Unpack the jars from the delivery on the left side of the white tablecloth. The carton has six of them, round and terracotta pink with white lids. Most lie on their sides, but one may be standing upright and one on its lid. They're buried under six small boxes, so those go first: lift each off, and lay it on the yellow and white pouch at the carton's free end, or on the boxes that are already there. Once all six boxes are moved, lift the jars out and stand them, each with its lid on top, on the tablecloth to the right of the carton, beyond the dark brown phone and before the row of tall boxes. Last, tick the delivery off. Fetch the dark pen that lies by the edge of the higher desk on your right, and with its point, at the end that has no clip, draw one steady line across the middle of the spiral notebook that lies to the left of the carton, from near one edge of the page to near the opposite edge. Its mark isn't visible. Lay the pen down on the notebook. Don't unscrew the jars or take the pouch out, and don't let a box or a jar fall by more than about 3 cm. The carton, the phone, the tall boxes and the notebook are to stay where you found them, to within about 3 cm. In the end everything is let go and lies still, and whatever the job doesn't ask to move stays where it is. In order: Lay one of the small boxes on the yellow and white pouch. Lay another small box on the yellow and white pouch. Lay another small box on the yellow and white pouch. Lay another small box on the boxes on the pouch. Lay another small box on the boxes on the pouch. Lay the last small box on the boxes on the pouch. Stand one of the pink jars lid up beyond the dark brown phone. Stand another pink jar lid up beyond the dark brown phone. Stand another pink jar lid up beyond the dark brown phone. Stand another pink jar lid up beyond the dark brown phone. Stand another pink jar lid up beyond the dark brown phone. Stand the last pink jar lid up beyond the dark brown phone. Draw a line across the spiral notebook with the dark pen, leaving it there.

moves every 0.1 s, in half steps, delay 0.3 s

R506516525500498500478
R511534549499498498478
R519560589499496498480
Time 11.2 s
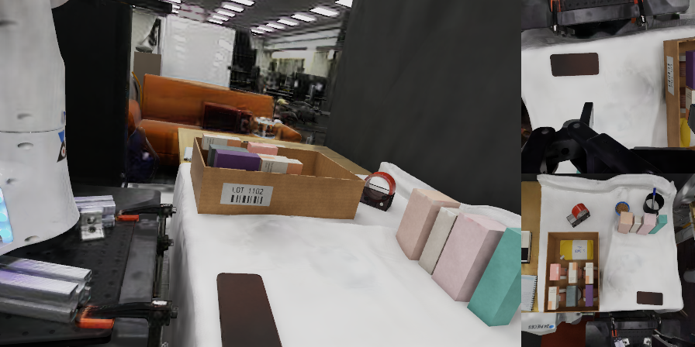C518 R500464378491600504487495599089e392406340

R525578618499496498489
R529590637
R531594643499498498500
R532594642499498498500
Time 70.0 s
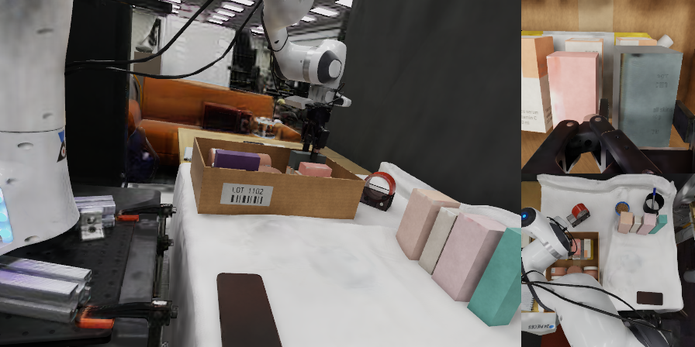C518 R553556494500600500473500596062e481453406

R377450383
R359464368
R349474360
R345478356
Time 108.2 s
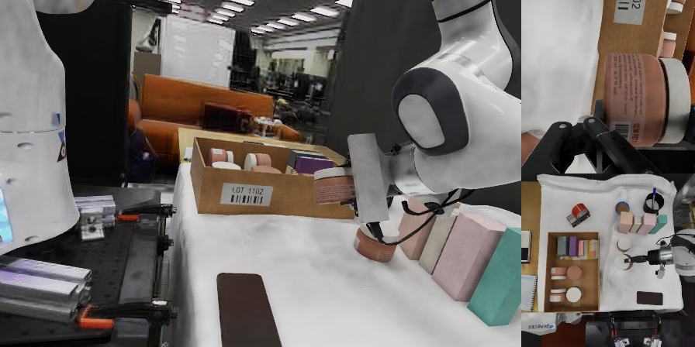C518 R553547404471551581476414545070e489426350

R517584501505510504490
R514568496504508500490
R515558493503508498490
R515544493502508496490
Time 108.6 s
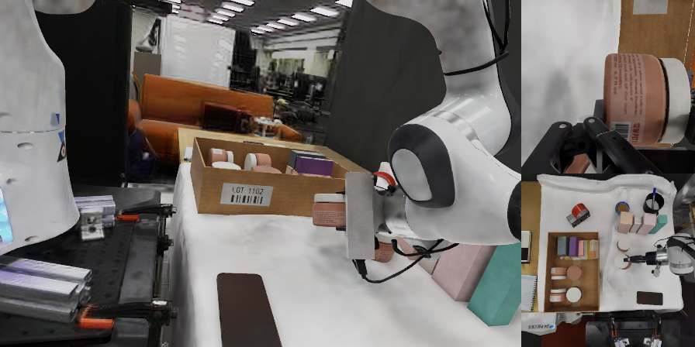C518 R556563404473545585488411543070e497439348

R516532492502508496490
R516524492502508496490
R517520494502508496490
R515520493502506496490
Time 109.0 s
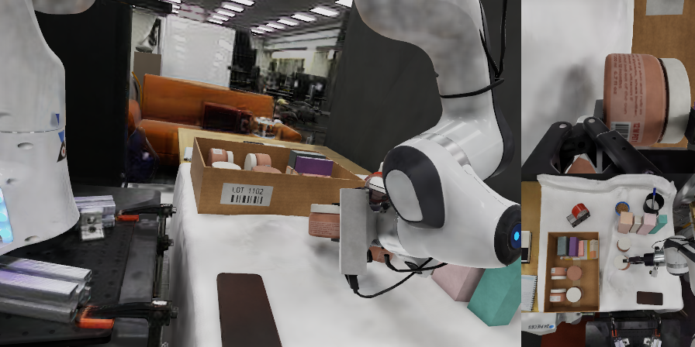C518 R555569404473544586489410542070e500443348

R513520494501506497490
R511520495501506497490
R508516498
R504508500
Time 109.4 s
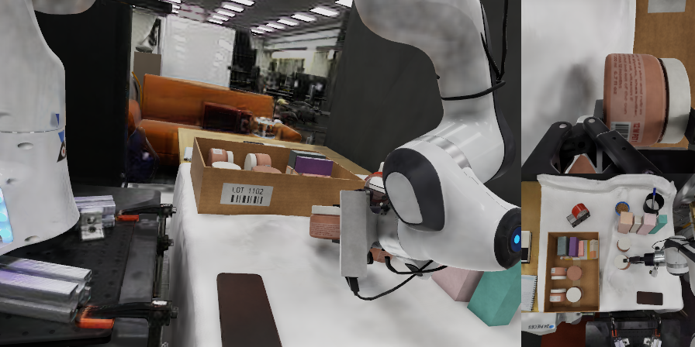C518 R556569403474544586489410542070e500444348

hold
hold
hold
hold
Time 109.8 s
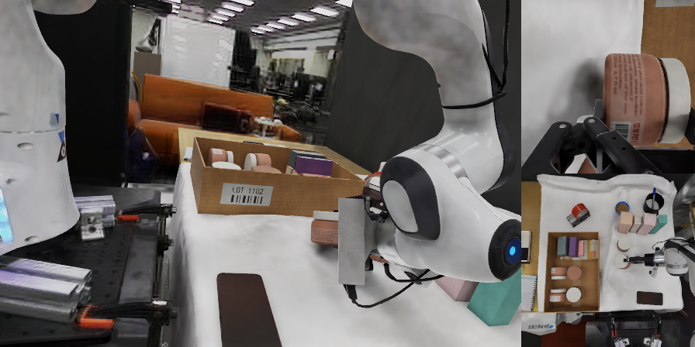C518 R557572403476543587489410542070e501446347

hold
hold
hold
hold
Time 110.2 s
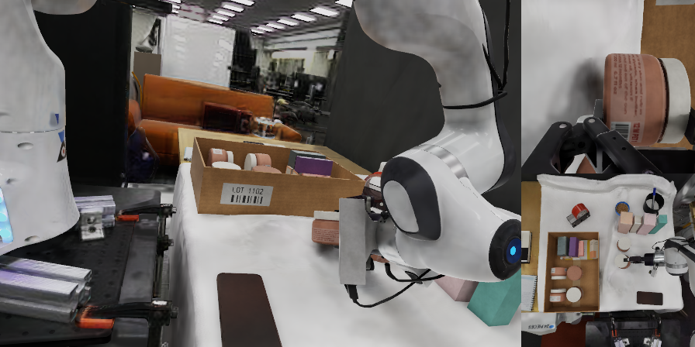C518 R558572403476543587489410542070e501446347

hold
hold
R497498499500500500519
R497498499500500500519
R497498499500500500519
R497498499500500500513
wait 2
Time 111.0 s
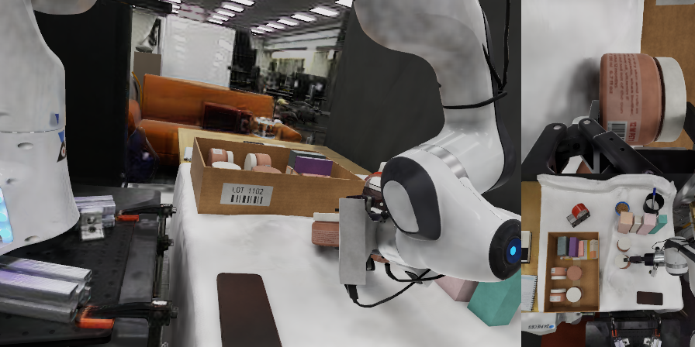C518 R558572403476543587489410542080e501446347

hold
R496500500
R496500500
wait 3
R505500478
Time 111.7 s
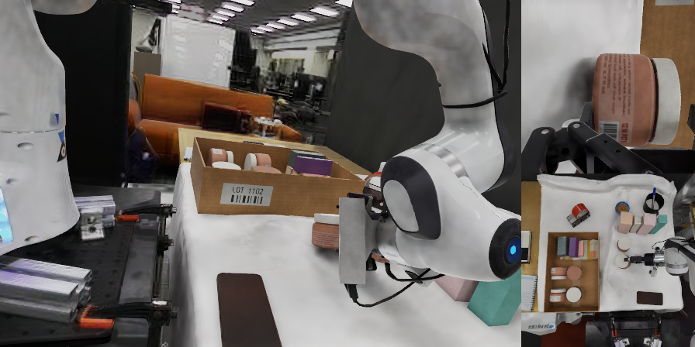C518 R557571403476543587489410542089e501446347

R512500455
R517496436
R520490425499496498500
R512448439496486493500
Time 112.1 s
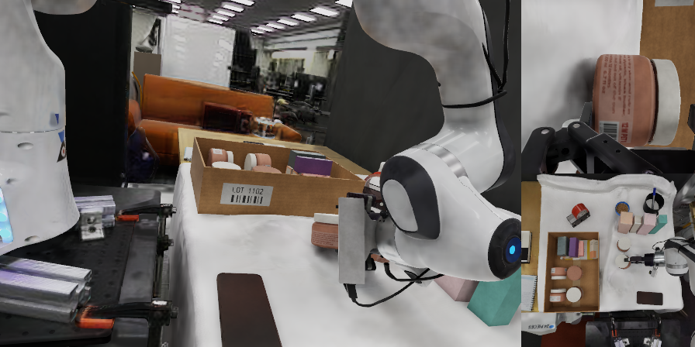C518 R557571402477544587489410542089e501445346

R503408458492476486500
R489374493487464478500
R474356518481456472500
R449386566475450466500
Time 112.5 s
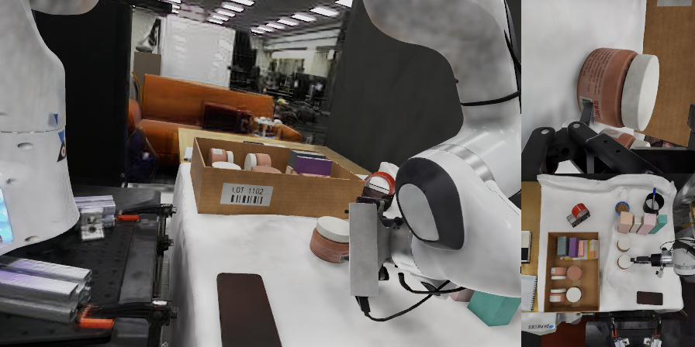C518 R560568393478544587488410543089e499443344

R430424604473446463500
R417470630472446461500
R415500641472446461500
R417512637472446461500
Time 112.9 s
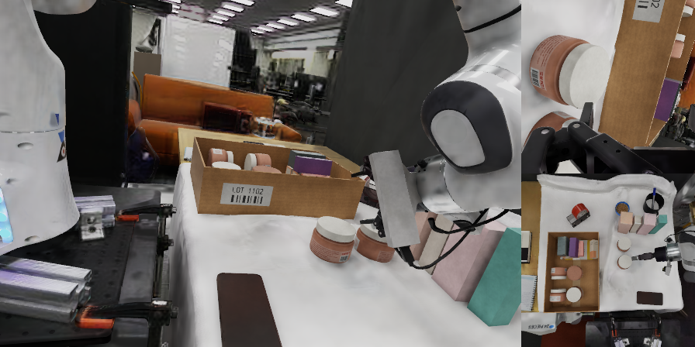C518 R558548398469554578467416544089e491430348

R426514632473448460500
R433508629475448459500
R440504628477448458500
R442502629477450458500
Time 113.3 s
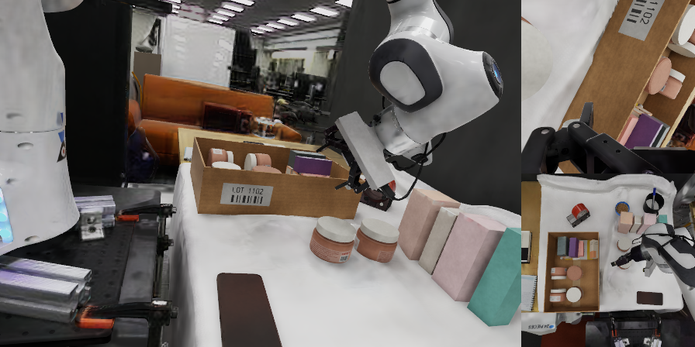C518 R546545422461569561441430541089e482421361

R446500631475450459500
R448500634475452459500
R451500640475452459500
R454498645476454461500
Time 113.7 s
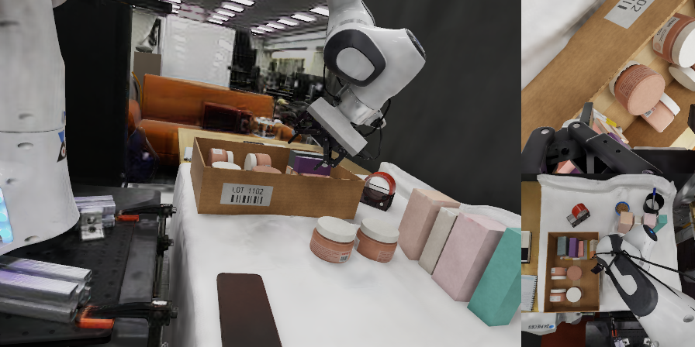C518 R536545441462581545422446531089e476417370

R460498650478454460500
R465500655478454460500
R468508660478454460500
R477524652479456461500
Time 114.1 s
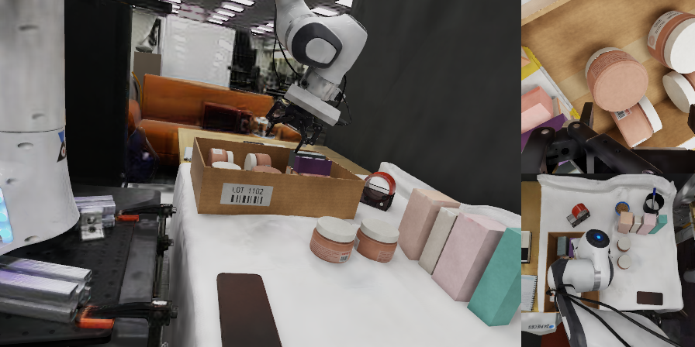C518 R523544465472593524406469510089e468416382

R486538642480458463500
R503560601481466469500
R519578566482472474500
R531566535487484482500
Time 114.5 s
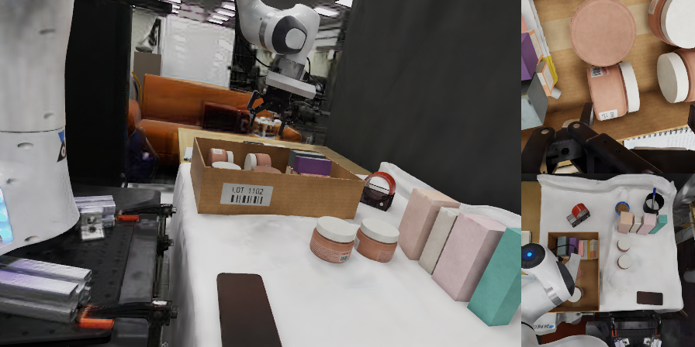C518 R512542486487599509401488488089e463419393

R537548519491492489500
R536526518495498491500
R534514517498500492500
R525510518499498494500
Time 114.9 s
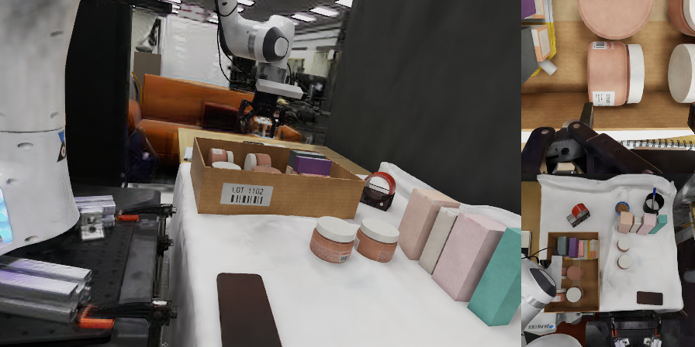C518 R509549495496600501403497474089e461425401

R522512517499498494500
R517514516
R512512512
R507508508
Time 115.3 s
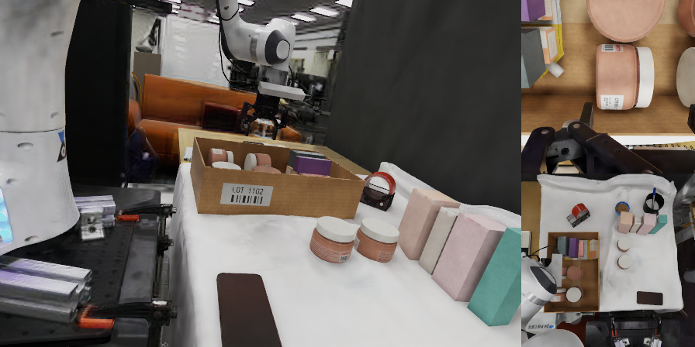C518 R512550495498600500404498473089e462427403

R503502505
hold
R499494498
R498496497
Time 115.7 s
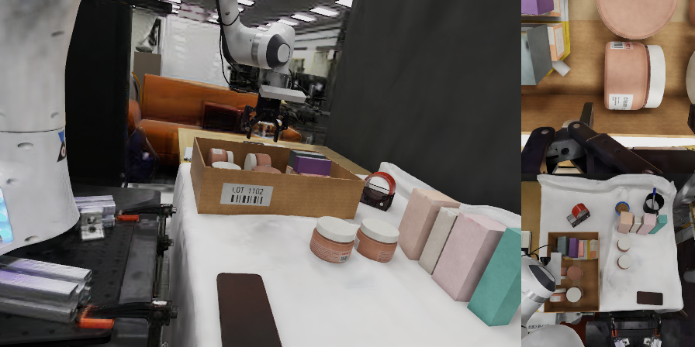C518 R513553497500600500404500473089e463429404

R497496495
R497496495
R496498493
R497496495
R497496495
R497496495
R501520495
R504544495
R506568494
R507586496
R504594500
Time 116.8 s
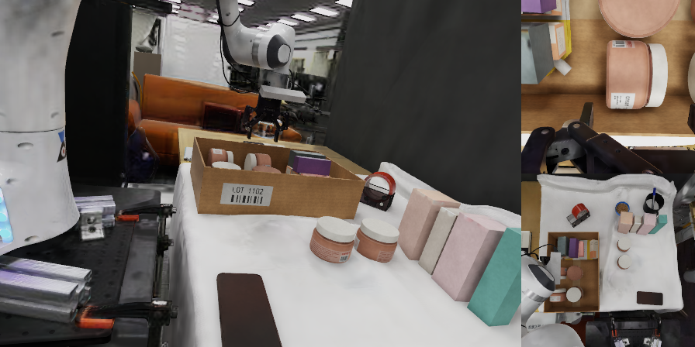C518 R514553497500600499404500473089e463430405

R503594501
R503568505
R504540507
R506518510
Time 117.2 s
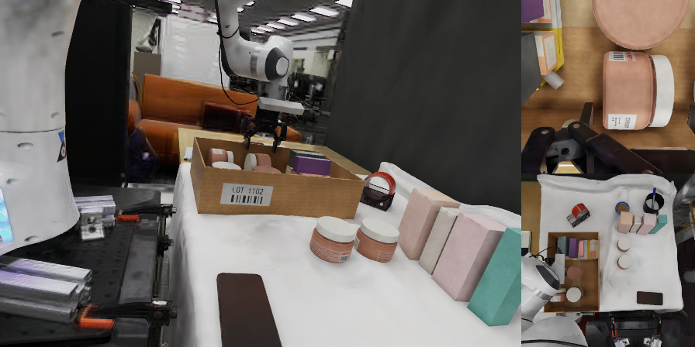C518 R514561495499600498404499473089e465433407

R507506512
R507506512
R506506510
R505506509
